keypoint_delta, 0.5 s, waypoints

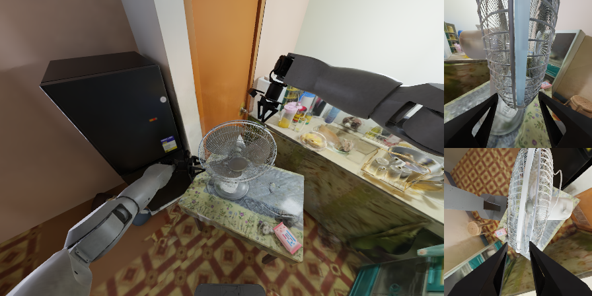R 182 345 546, -30 92 -25, -11 23 97, 38. L -106 647 511, 100 4 5, 5 -14 -99, 73. Base. Camera 949, 0 70 71, 100 0 0

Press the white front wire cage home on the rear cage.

R499501498498499500499499491 L500500500498506540502494460 B500500500
